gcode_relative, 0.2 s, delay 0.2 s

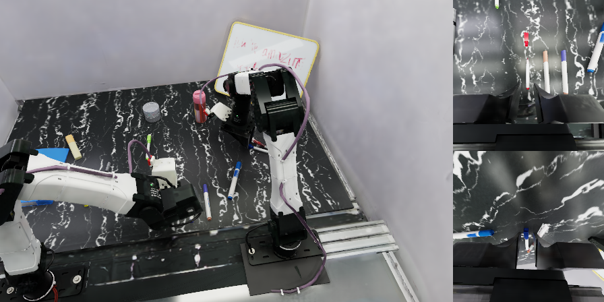R 385 -276 23, 5 7 -100, 86 -52 0, 30. L 147 -12 52, 76 -3 -65, -5 -100 -1, 30. Camera -304 -102 765, 66 -10 -75, -15 -99 0

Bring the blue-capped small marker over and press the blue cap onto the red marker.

T1 G91 G1 X0.0 Y-0.1 Z-0.3 A0.0 B-0.2 C0.0 S30.2
T2 G91 G1 X0.0 Y0.0 Z0.0 A0.0 B0.0 C0.0 S30.2
